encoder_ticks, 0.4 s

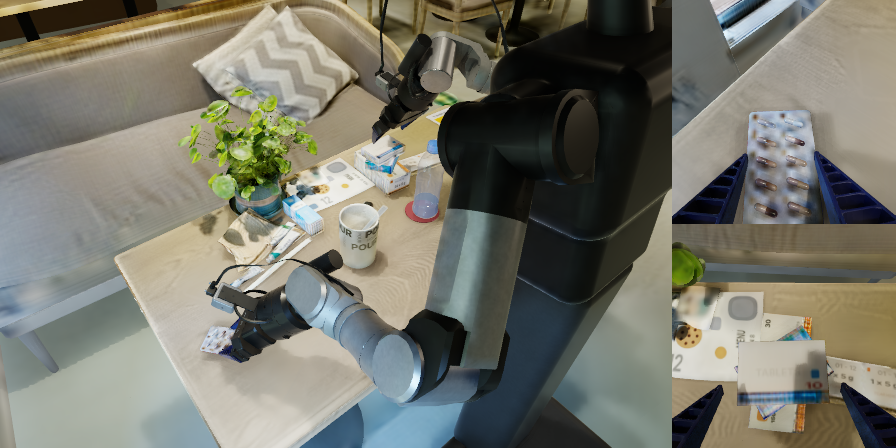R joints -49 -22 30 -89 -20 86 -48, 522 -112 152, 54 1 -84, 3 -100 0, 102. L joints 18 38 -4 -104 -11 47 18, 302 504 29, 57 47 -67, 64 -77 1, 59. Camera -254 653 839, 58 -44 -68, -61 -79 -1
1489,1793,2392,1036,1824,3021,1497,102,2255,2479,1998,863,1919,2585,2256,59

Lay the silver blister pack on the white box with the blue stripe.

1489,1793,2392,1036,1824,3021,1497,103,2266,2492,2006,833,1931,2604,2260,57
